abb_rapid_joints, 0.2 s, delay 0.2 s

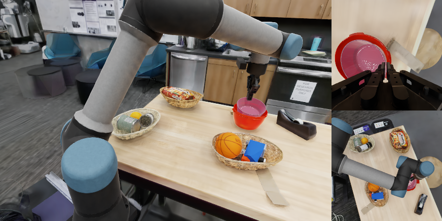R joints -208 -57 73 -105 -90 219, 689 -210 118, 0 0 -100, 92 40 0, 4. Camera -182 -321 467, 74 48 -48, 55 -84 2
MoveAbsJ [-207.7,-57.5,72.6,-105.2,-90.0,218.9], vmax, fine, tool0;
g_MoveTo 4.1;

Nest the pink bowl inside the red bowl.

MoveAbsJ [-207.7,-56.9,73.8,-107.0,-90.0,219.7], vmax, fine, tool0;
g_MoveTo 0.0;
